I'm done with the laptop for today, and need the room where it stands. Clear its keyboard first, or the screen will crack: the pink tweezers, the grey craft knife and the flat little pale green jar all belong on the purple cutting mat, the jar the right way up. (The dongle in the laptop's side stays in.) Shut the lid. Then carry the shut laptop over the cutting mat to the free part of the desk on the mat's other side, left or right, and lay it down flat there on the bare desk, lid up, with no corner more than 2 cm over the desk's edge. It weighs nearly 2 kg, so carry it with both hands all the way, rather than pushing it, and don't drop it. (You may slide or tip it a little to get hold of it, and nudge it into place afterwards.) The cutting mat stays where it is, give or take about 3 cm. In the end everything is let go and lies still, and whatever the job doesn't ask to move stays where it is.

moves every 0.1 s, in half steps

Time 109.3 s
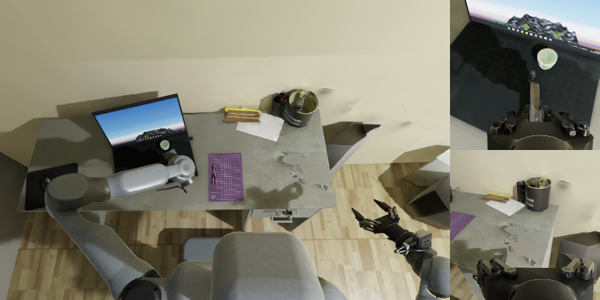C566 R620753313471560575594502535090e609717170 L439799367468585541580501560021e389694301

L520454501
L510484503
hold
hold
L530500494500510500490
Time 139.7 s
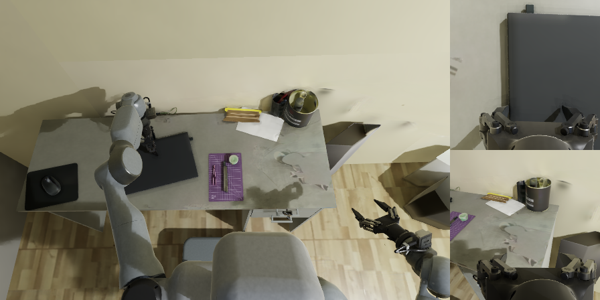C566 R620753313471560575594502535090e609717170 L419808389514598486524483405090e419697320

L513502435
L515506431494502498500
L515508427494502498500
L517508425492500499500
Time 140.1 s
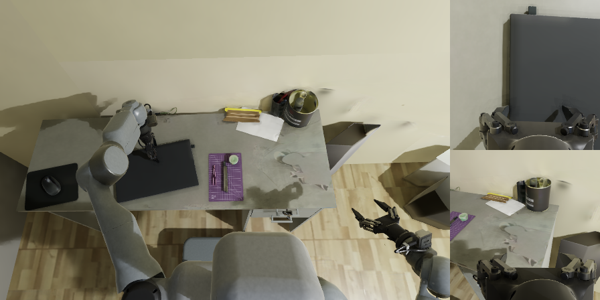C566 R620753313471560575594502535090e609717170 L422807381515598487524484404090e413686316

L517508425492500499500
L515508427492500499500
L515508423492502499500
L515510423492502501500
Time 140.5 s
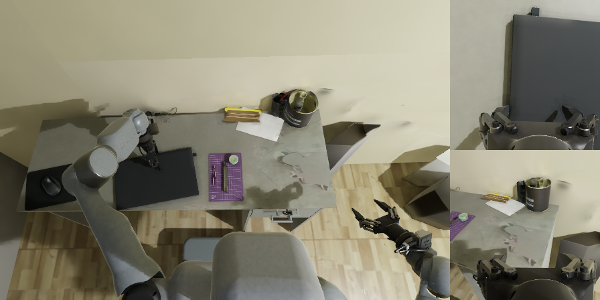C566 R620753313471560575594502535090e609717170 L424807372515598487524484404090e408679312

L517510423492500501500
L517510423492500499500
L517508423492500499500
L515508423492500499500
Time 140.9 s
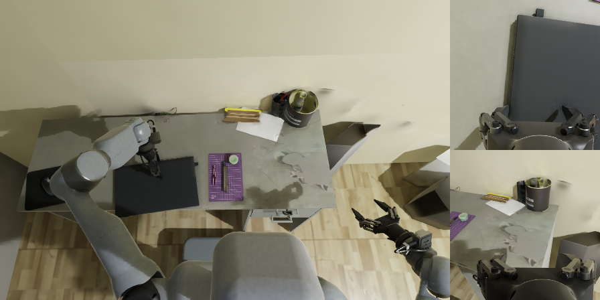C566 R620753313471560575594502535090e609717170 L427807362514598487524484404090e404674308

L517508423492500499500
L514508421492500499500
L513508429492500499500e472496478
L510508437492500501500e477500482
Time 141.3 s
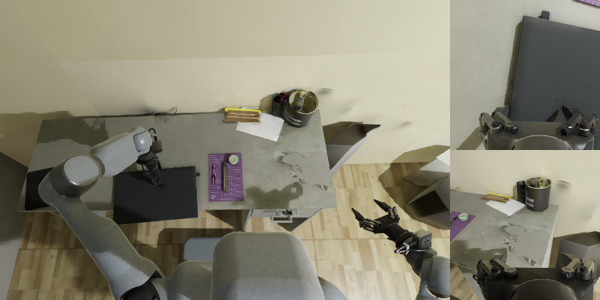C566 R620753313471560575594502535090e609717170 L429808353515598487524483404090e400672304

L507508455494500500500
L506506466492500499500
L499506488492500499500
L494504504492500499500
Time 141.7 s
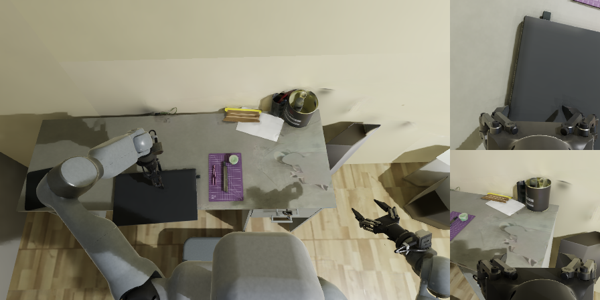C566 R620753313471560575594502535090e609717170 L430808351515598485524481405090e399672304

L491502519
L488498531
L490470531
L493448519
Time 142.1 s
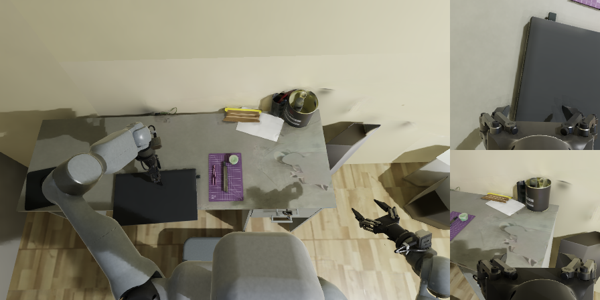C566 R620753313471560575594502535090e609717170 L429804355515597482523479405090e401672305

L496422506
L497408492
L497442492
L496484496
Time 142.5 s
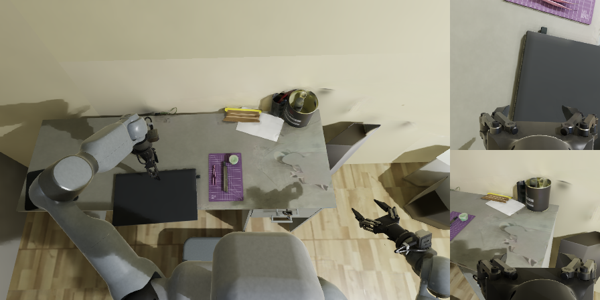C566 R620753313471560575594502535090e609717170 L429791355515597483523480405090e400664300

L494504494
L494502498
L494502500
L496502500
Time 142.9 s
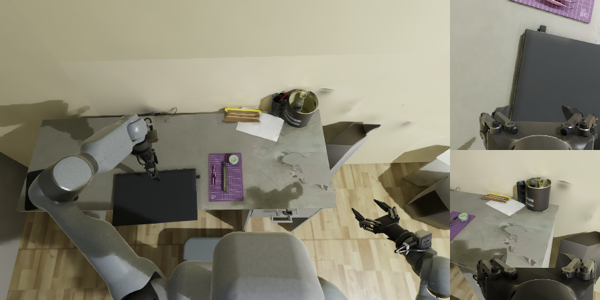C566 R620753313471560575594502535090e609717170 L429791354515597483524480405090e400664300

hold
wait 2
R500500500500500500460 L497500490500496496460
R500500500500500500460 L496502478499492490460
R500500500500500500467e504454494 L496502468497490486467
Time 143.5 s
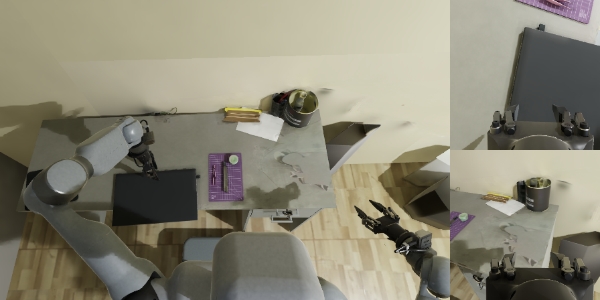C566 R620752313471559575594502535056e609716170 L427791352519597483527478406055e396664297

R500500500500500500486e506440494 L500500478497494490486
R502508496496500498495 L502498478497494490500
L504496474497492488500
Re504448498 L500500468497490486500
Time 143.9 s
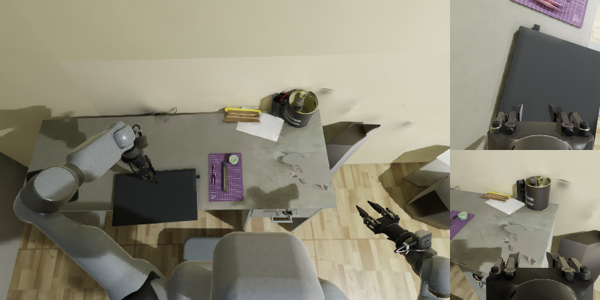C566 R620753313471560575594502535047e610710170 L427792347527595483531475408046e391666292

R498496502e504436496 L502500468497490486500
R500504496 L500498472495490488500
R488504499498500502500 L500498474497490488500
R476506502496500506500 L502498474497492488500
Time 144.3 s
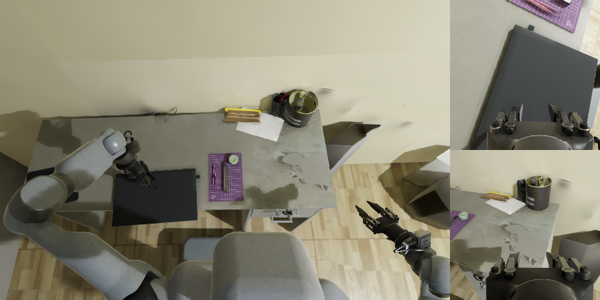C566 R619753313471561574594503535047e610704169 L426792342536592483535470411046e385668287

R470508502494500506500e506440504 L500500472497492486500
R470508502494502506500e506428506 L502498472497490486500
R470514496492500505500 L500498472497490488500
R480508497 L503498482497494492500
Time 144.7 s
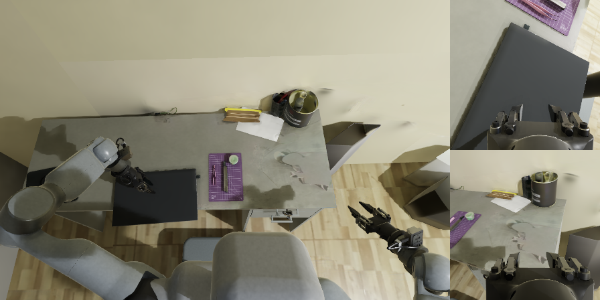C566 R613755313468563571593508535047e611697170 L425792337544588484538466414046e380670281

R482506501496502504500e507450510 L503498486497496492500
R478508502494502506500e507440512 L503498486497496492500
R470512498492500507500 L501498482497494492500
R470510500492502507500 L503496482499494490500e480516471
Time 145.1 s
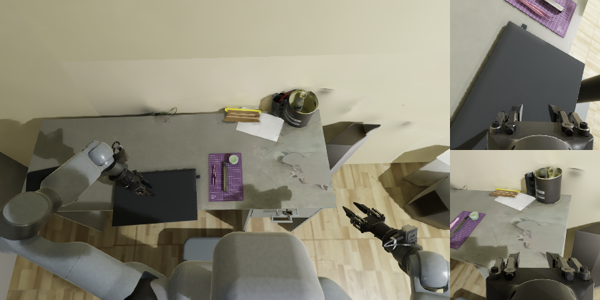C566 R608757312466564569593513534047e612691172 L425792334549586485540462416046e377672277

R470510502494502506500e509450515 L503498482499494490500e478518470
R470508502494500506500e509440519 L503498484497494492500
R472514496490500505500 L503496484497494492500
R474512500492502505500 L501496484499494492500
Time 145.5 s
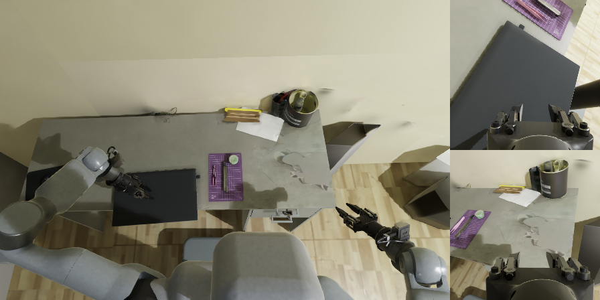C566 R603759312464566566593517533047e614685174 L424792330554583487542459419046e374675272

R472510502494502506500 L501498482499494490500
R472510502494502506500e510446523 L503498484497496490500
R472510502494502506500e510436527 L503498484497494492500
R472516496490502507500 L501498486499494492500
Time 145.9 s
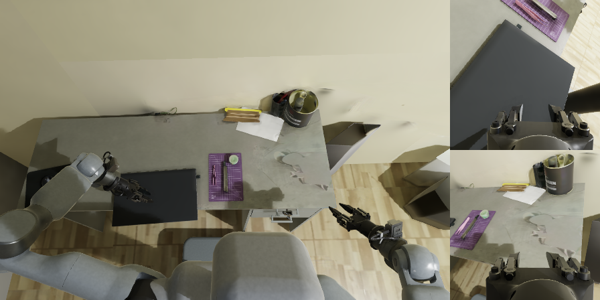C566 R597760312462567564592522532047e616680177 L424792327559580488543456421046e371678267

R472514498492502507500 L501498482499494490500
R470512502492502507500 L501496482497494490500
R470512502492502507500e512452531 L501498484497494492500
R472510502494502506500e510444533 L503498486499494492500
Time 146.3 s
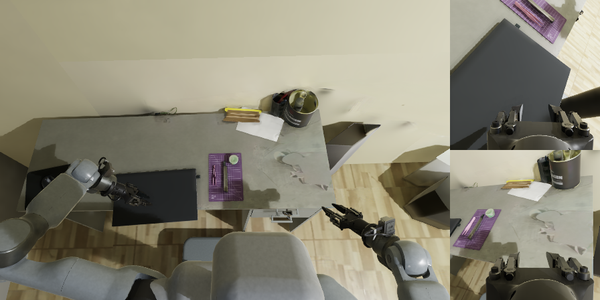C566 R591762313459568561591527531047e618677180 L423792324564576490544453424046e369681262

R474516496492502507500 L503496484497494492500
R474514500492502507500 L501496482497494492500
R472512502492504507500 L501496484499494492500
R470512502492504507500e512462533 L501498482497494490500
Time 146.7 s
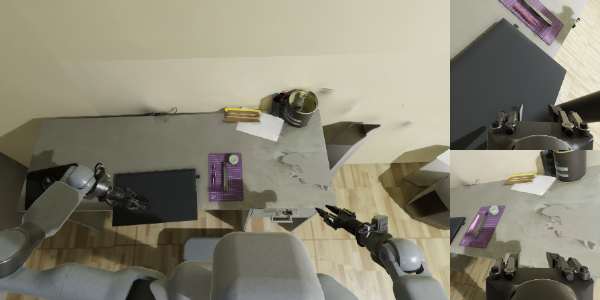C566 R586764312457569558590532529047e620674184 L423792320569572492545449427046e367684256

R470512500492502507500e513456537 L501498484497494490500
R474516498490502507500 L499498486499494492500
R472514500492504507500 L499498484499494492500
R474514500492504507500 L501498484497494492500
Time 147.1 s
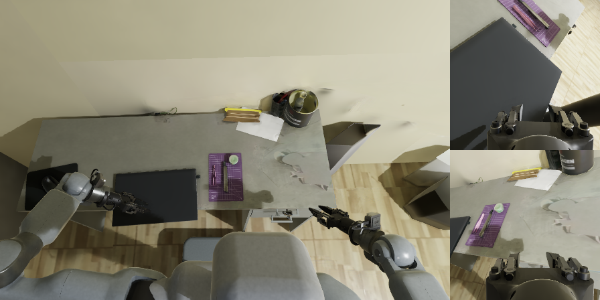C566 R580766312455571554589537527047e622670189 L422792317573568494546446430046e365688251

R472514500492502507500e513472537 L501498484497494492500
R474514502492504507500e513468541 L499496486499496492500
R472516498490504507500 L501496484499494492500
R472516500491504509500 L499498486499494492500e496514474
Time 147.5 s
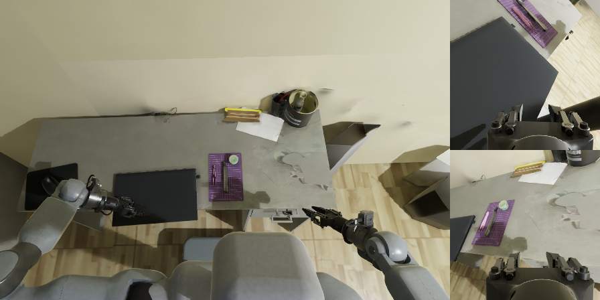C566 R574768312452571551588542525047e625668194 L422792314576564497546442432046e364692245

R472514500493504509500 L501498484497494492500
R472514500492504507500e515482537 L499496486499494492500
R472516500490504507500e515480541 L495498484499494492500
R474518498490504507500 L497500484498494494500
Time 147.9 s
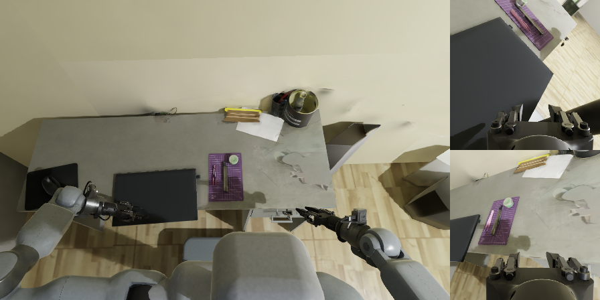C566 R569769312449571548586546522047e628668199 L422792310580559500545439435046e364689244

R474516498490504507500 L495500486498494494500
R472516498490504507500 L497498488500494494500
R472516500492504507500 L497500484497494492500
R470516500492504507500e515492541 L497500486497494492500
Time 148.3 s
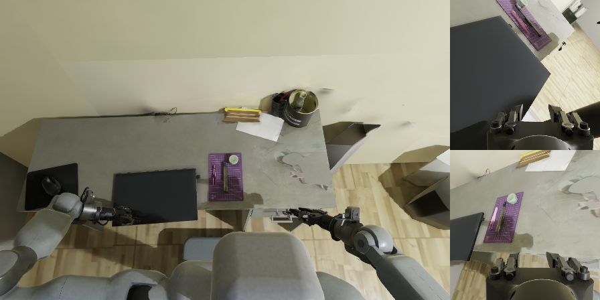C566 R563771312447571545584550520047e631669203 L421793307583555502545435438046e365687245

R472516500490504507500e515490543 L497498486499494492500
R472518496488504507500 L495498486500494494500
R472518498490504507500 L495498486498494494500
R474516498490504507500 L497498488498494494500
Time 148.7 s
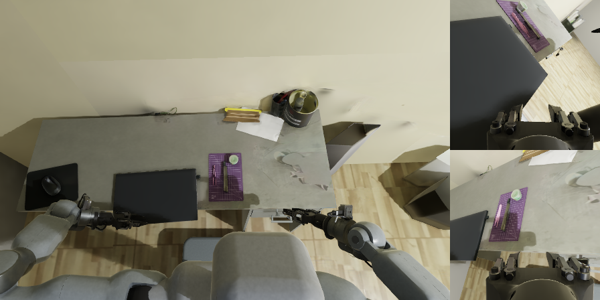C566 R557773312444571542582554518047e634670209 L421793304586551506544432441046e365685245

R474516498491506509500 L497498488498494494500
R474518500491506509500 L497498490499494492500
R472520498490506507500 L497500490499494492500
R472518498490506507500e513506537 L497500490497492492500
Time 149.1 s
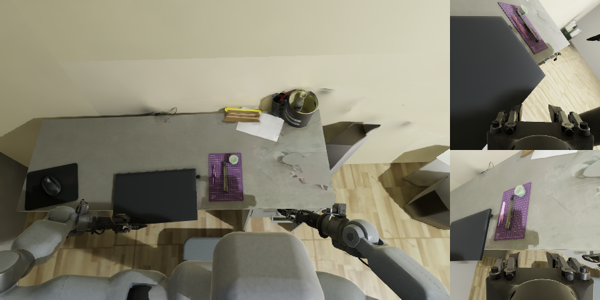C566 R552775312441571539580559514047e637674214 L420793302588547509544429444046e365685245

R472516498491504509500e513506537 L499500488497492492500
R474520496490504507500 L499500488498494494500
R476522498490506507500 L497500488498494494500
R476518498490506507500 L497500490500494494500
